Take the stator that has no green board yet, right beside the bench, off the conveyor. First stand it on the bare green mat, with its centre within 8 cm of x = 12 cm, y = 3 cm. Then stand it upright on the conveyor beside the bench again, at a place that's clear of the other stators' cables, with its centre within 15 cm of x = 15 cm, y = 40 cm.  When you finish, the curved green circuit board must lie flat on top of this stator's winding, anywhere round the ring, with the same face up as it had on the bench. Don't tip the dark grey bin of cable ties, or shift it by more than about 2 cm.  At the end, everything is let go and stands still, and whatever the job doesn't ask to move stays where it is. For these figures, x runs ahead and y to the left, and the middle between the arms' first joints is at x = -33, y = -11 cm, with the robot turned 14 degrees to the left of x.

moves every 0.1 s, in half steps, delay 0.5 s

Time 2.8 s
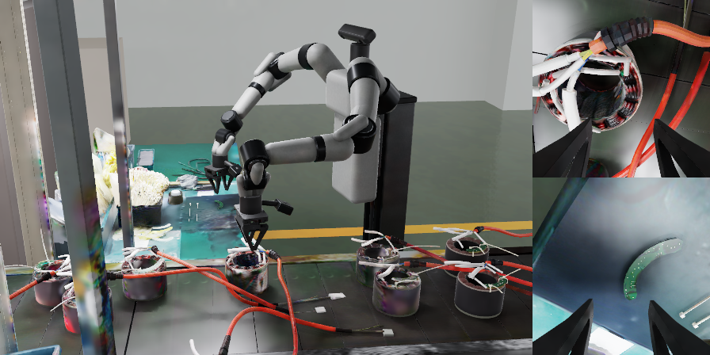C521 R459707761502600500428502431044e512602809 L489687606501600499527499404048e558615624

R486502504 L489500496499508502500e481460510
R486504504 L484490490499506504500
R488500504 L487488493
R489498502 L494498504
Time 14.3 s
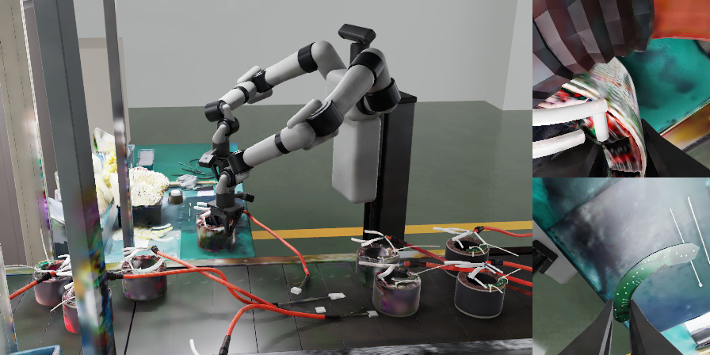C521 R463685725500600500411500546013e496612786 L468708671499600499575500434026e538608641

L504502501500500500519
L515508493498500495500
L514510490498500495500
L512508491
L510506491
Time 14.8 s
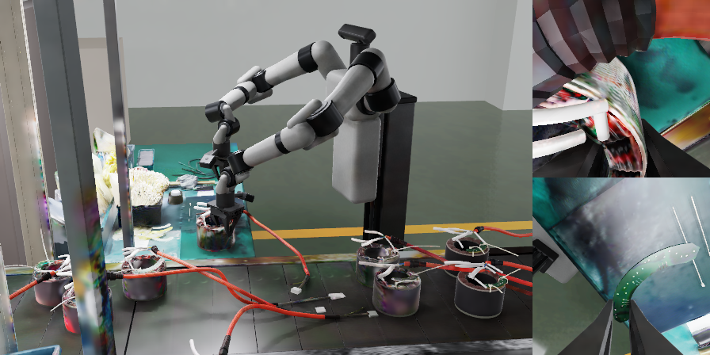C521 R463685725500600500411500546012e496612786 L467707672497600501575503434042e538608641

L509480493
L506452496
L499428496
Re499464491 L495422496
Re500456489 L496422494501500498500
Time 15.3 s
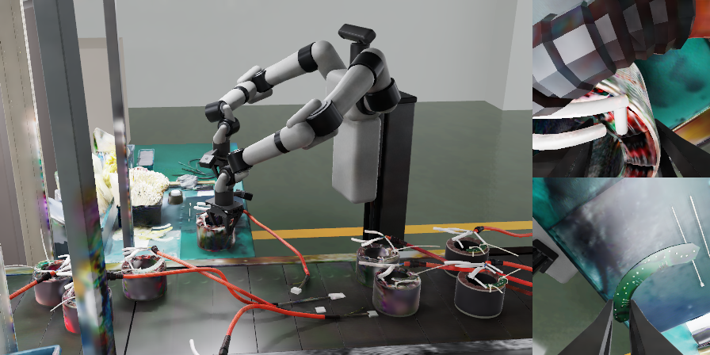C521 R463685725500600500411500546012e496612786 L467707672498600501575502434045e538607641

R498492476 L497430473
R502494454 L500438451
R514504448 L504456446
R515504440e490458439 L504474440
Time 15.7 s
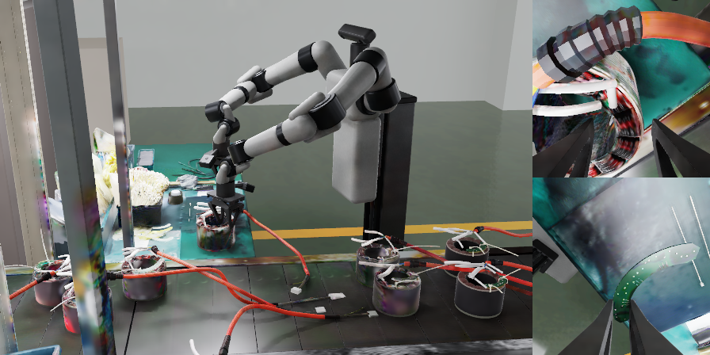C521 R464686725501600500411501546012e496611786 L469697672499600500575500434045e540601639

R506500434 L504488436
R507496422 L505496427
R504494442 L502496441
R503500450 L500496447
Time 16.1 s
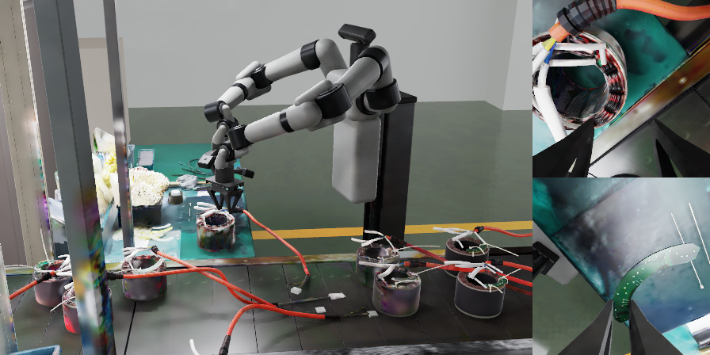C521 R464685719501600500411501546012e495605780 L469685665500600500575500434045e544595637

R502504448 L501498443
R506504430 L501498430
R505498444 L506500443
R503500450 L504500448
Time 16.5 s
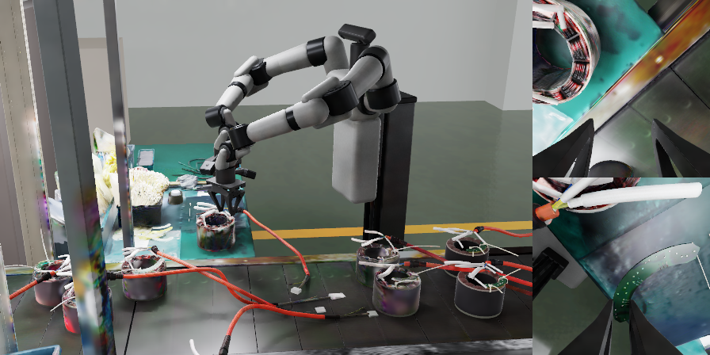C521 R467684706502600499411502545012e493600767 L471683653501600499575499434045e547593634

R500504451e516482431 L503500444
R502504441 L501500437
R507498445 L505502449
R503508463 L504502459
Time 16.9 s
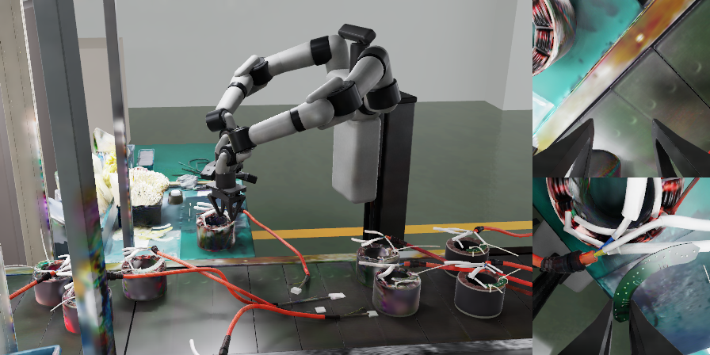C521 R469684693502600499411503545012e494598755 L472683641501600499575499434045e549593633

R495514473e521484448 L501500466
R497518480e525480447 L501500468
R496510475 L502500477
R494502476 L500500483
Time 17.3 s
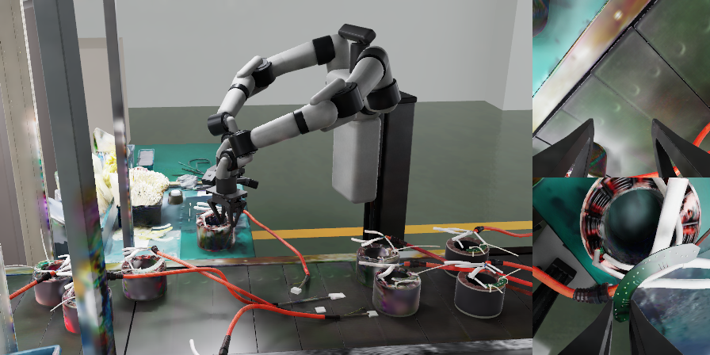C521 R470684683501600500411501545012e496597744 L473683631500600499575499434045e550594632

R491506490 L499500485
R489508494e522482469 L498500487e504510495
R489506494e525478466 L499502491
R486498491 L504504489
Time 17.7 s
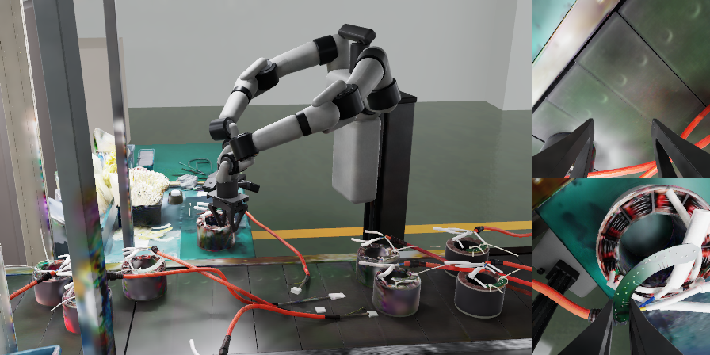C521 R471687678502600500411502546012e499596736 L473682625500600499575499434045e550595632

R488496487 L508504488
R484502497 L505500487
R485502499 L502500488
R487502502e514488484 L501502490
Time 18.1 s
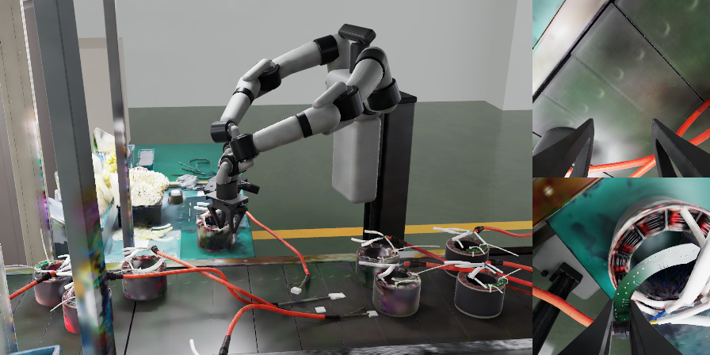C521 R472690677503600502411502546012e501596732 L472682623499600500575501434045e550596631

R486500504e514486486 L501502496
R482496504
R481492500
R482494502
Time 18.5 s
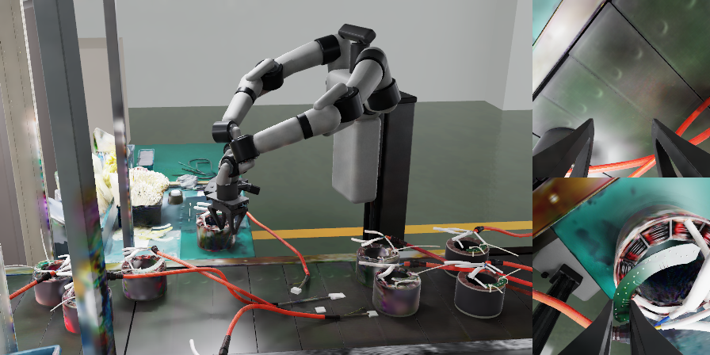C521 R472689674502600500411502546012e502595729 L473682621499600500575500434045e550597631

R485498505
R492500504
R495500502
hold
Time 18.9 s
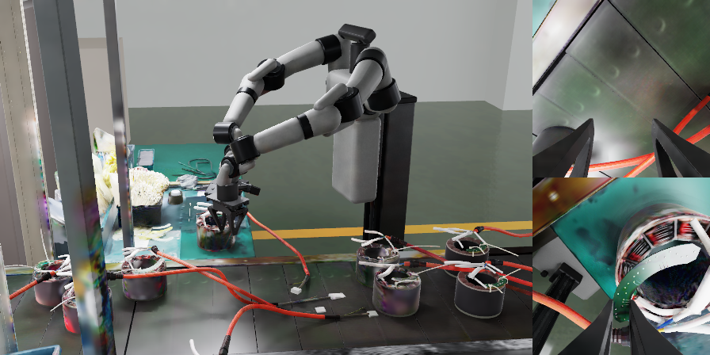C521 R472690674502600500411502546012e503595728 L473682621500600500575500434045e550597631

hold
hold
R503510499501496498490
R503522497501494498490
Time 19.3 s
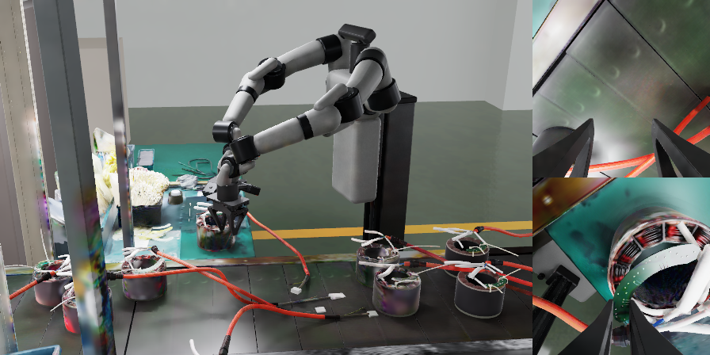C521 R470689674500600501411500546012e504594727 L473682621500600500575500434045e550597631

R504530499
R506536502
R501530503
R501524503
R502514501
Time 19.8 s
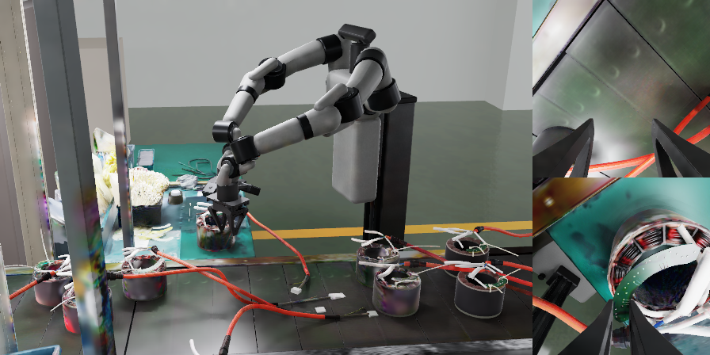C521 R470690673501600500410501544012e504595727 L473682621500600500575500434045e550597631

R502510501
R500506500499498502514
R499504502500498500514e506496494
R499502504502500501512e506494494
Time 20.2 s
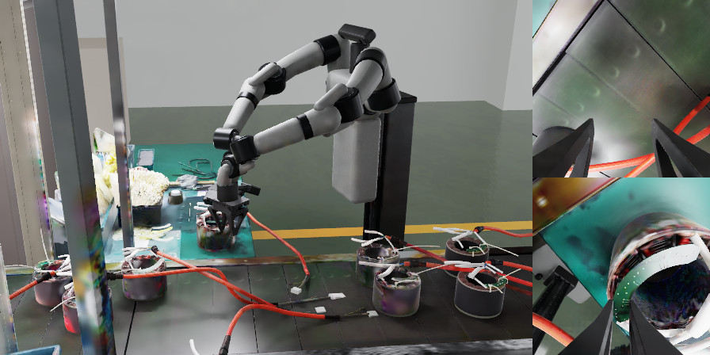C521 R471696674501600500410501544012e504598726 L473682621500600500575500434045e550597631

hold
R502498494
hold
hold
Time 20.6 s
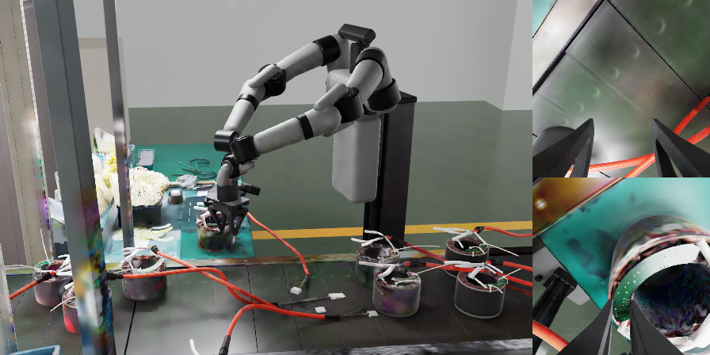C521 R471698674501600501410501543023e504599725 L473682621500600500575500434045e550597631

R500472500
R500446500
R495436526 L500500519
R489446554 L496502541
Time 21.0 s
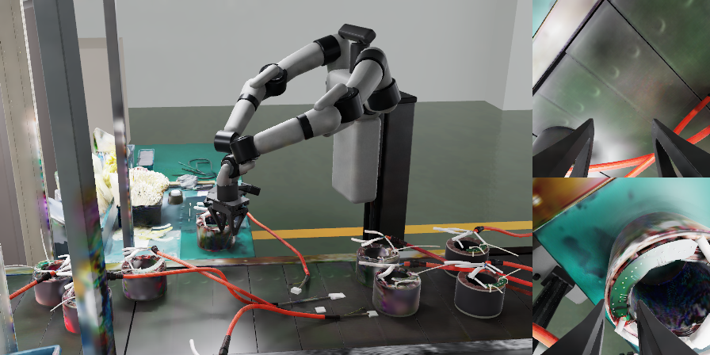C521 R471697674501600501410500543025e505597725 L473682621500600500575500434045e550597631

R485460560 L496502547
R481478570 L493496555
R490490575 L490494562
R493496587 L493496574
R489498562 L495498549
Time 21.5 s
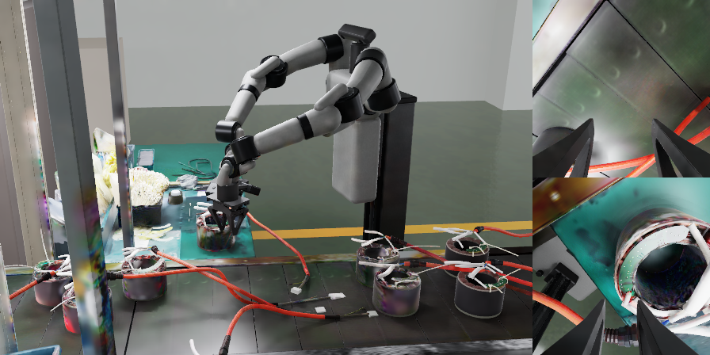C521 R473687676502600500409502542025e504590729 L474684624500600501575500434045e550597631

R490496558 L495498551
R496498564 L493498561
R495498585 L493498578
R488496564 L494498559
